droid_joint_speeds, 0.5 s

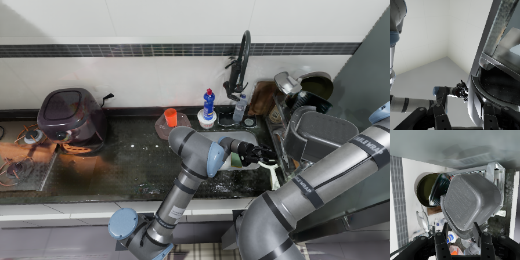R joints -153 -67 -85 -99 124 32, 168 -581 573, 62 0 -78, -78 0 -62, 47. L joints -127 -145 -97 -15 -35 -114, 256 -362 243, -61 -57 56, 63 -77 -10, 50. Camera -158 13 1083, 56 -3 -83, -3 -100 1

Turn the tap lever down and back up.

done
